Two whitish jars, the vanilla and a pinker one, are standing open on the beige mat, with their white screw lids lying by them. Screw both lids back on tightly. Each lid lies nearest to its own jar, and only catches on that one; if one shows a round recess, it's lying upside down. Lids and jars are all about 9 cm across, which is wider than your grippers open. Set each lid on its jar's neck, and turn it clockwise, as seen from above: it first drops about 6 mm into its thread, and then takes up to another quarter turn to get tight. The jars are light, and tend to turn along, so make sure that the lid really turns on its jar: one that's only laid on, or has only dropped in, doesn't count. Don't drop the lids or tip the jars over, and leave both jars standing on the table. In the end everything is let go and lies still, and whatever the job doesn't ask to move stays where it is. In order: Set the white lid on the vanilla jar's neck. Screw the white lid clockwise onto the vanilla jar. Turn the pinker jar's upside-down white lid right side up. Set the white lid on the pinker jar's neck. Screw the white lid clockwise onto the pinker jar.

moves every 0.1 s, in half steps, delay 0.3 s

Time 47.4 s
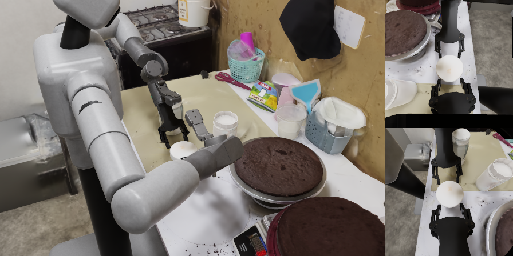C538 R499696467470571564591502541062e478630361 L490695484534571438412500452061e427637592

R526466583506502502500 L542466567e468488512
R524466581 L541468565499502498500
R520468572 L537472555
R517470562 L531474547
R508478548 L521480530499502498500
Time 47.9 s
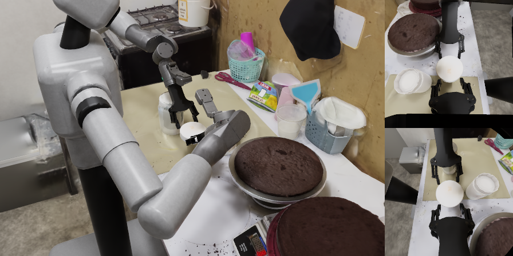C538 R508690485471571564592501539062e486645372 L499689501533571437411500454061e420631596

R501484535 L516484519
R495488519e513490507 L509488504
R489492512e506488500 L503492497
R488494507 L500492492
R488494507 L500492492
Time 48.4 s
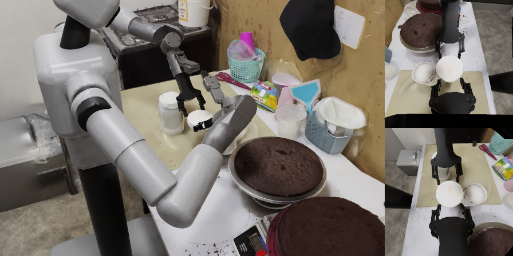C538 R512687494472571565592501539062e493650380 L504686510533571438411500453061e417628597

R488494507 L501492490
R488494507 L501492490
R488494507 L501492490
R488494507 L501492490
R499494512504498499500 L512494495499502496500
R509496519505498495500 L525494500500502492500
R531498531509498490500 L544496512504504486500
R546498539509496488500 L559498520504504485500
R551498542509496488500 L565498521504502485500
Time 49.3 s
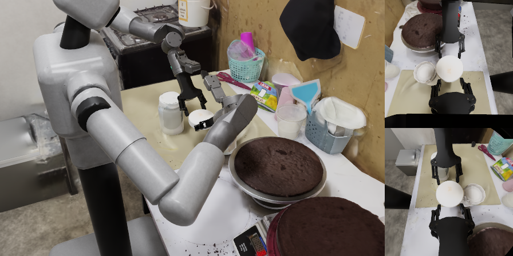C538 R515687495474571566592498539062e495649382 L506686511534571438412502453061e418628597

R551500542510496486500 L565500519505502483500
R540504537509496490500e518500527 L554502514504502486500e521520491
R527506532508496494500e515498522 L543506509503502490500e517524492
R516504525505496497500 L532504502
R509502521 L523502498
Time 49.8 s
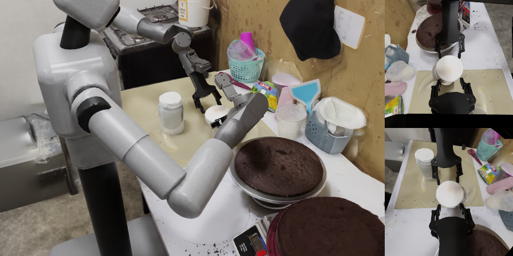C538 R530688503483569570591484538062e498651388 L521687519543569442412517455061e423629595

R503500519499496510500 L518498496495502505500
R500502516496496515500 L514498493491502512500
R496502515494498521500 L510500492489502518500
R491502512491498525500 L504500491488502522500
R489500512496496515500e520478520 L503498488493502513500
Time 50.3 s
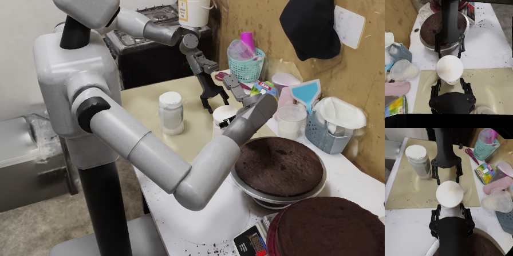C538 R535691505480570569591488539062e502650394 L527690522541569441412513454061e427631593

R489498512500496508500e515474506 L503496488495502505500
R488496507 L502494486
R487494509 L502492486
R487494509 L502492486
R487494509 L502492486
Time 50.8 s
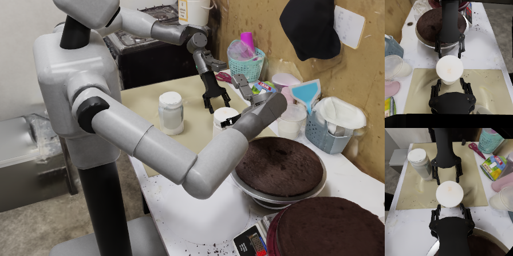C538 R536692506472571565592500539062e505647398 L527691522533571437411500454061e431632592

R487494509 L502492486
R487494509 L502492486
R487494509 L502492486
R487494509 L502492486
R487500509 L501498488
R488506507 L501504488
R488508507 L501506488
R487506509 L501504490
R487502509e504490499 L501500490
R487500509e504488499 L501500490
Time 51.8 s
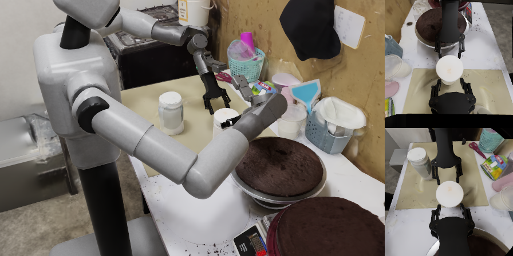C538 R536693505472571565592500539062e506647398 L527693522533570437411500454061e431632591

R488500507 L501498490
R490496508 L501494488
R489494510 L501494488
R487494509 L501494488
R488494507 L501494490
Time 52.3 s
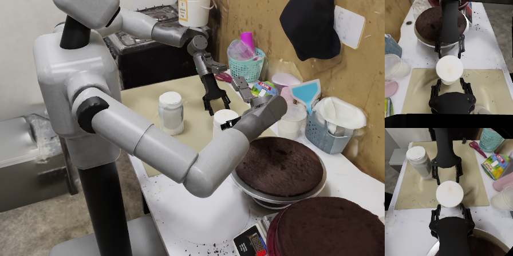C538 R536695506472571565592500539062e506646398 L527694522533570437411500454061e431633591

R488494507 L501494490
R487500509 L501498488
R487506509 L501504488
R487504509 L501502490
R487498509 L501498490
R487498509 L501496490
R487498509 L501496490
R487498509 L501496490
R487498509 L501496490
R487498509 L501496490
R487498509 L501496490
R497496495502498501500 L498494506501500498500
R505494483500500500500 L499494520502498499500
R500496484 L505494522
R498498491 L509498515
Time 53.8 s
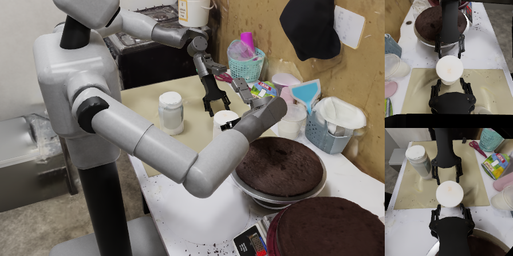C538 R535695505472570565592500539062e506646398 L527694522533570437411500454061e431633591

R486500505501498502500 L512500501
R480504511e504490501 L513500491
R475504502e501486490 L515498498
R463504490499494502500 L519500507499502498500
R456502486501494504500 L526500513
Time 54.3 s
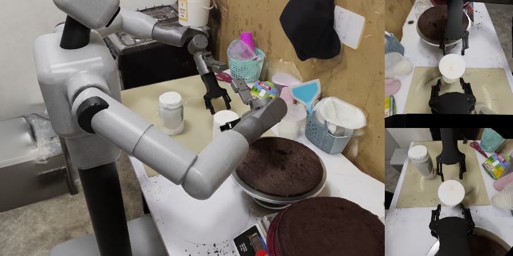C538 R535695504473570566592500538061e505645395 L528694524533571437411500454060e432632591

R452502487501494504500 L531500514
R447502490501494504500 L535500509501500498500
R446502494503496503500 L536500505
R447502498 L533502494498504499500
R450502501 L531502485e533514476
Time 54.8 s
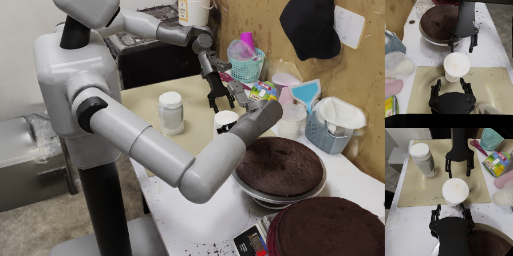C538 R531695500474571565592499538062e503643390 L533694528533570437411500454061e435633589

R460500496501496502500 L527498499500502500500e524512481
R471498486499498502500 L520494509500500500500
R510496484 L489492512
R543496486 L461492515
R567496512 L439496490
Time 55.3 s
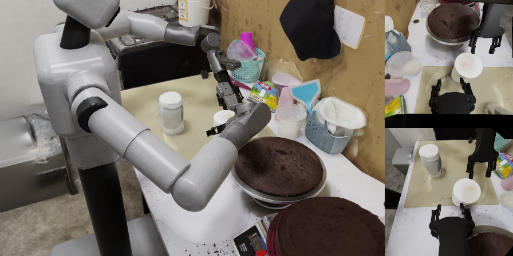C538 R521695498472570565592500540061e501643387 L541695530533571437411500454060e439634587

R574498534 L429498465
R545498526 L452498471
R516498508 L484498492e489512503
Le498512499
hold
